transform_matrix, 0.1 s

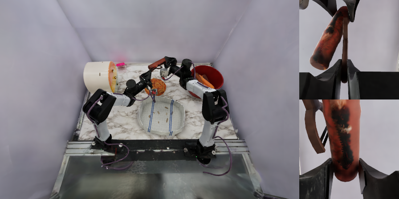R 550 -48 257, 59 80 -5, 14 -5 99, 40. L 453 48 230, 69 -71 13, 6 -12 -99, 10. Camera -110 16 853, 49 3 -87, 7 -100 0
right matrix: -0.794 0.140 0.592 0.550 0.592 -0.046 0.805 -0.048 0.140 0.989 -0.046 0.257; gripper: 0.040
left matrix: -0.718 0.064 0.693 0.453 -0.695 -0.119 -0.709 0.048 0.037 -0.991 0.131 0.230; gripper: 0.010

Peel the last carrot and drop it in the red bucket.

right matrix: -0.790 0.155 0.593 0.550 0.595 -0.040 0.803 -0.048 0.148 0.987 -0.061 0.254; gripper: 0.000
left matrix: -0.725 0.126 0.677 0.434 -0.689 -0.142 -0.711 0.069 0.007 -0.982 0.189 0.258; gripper: 0.000
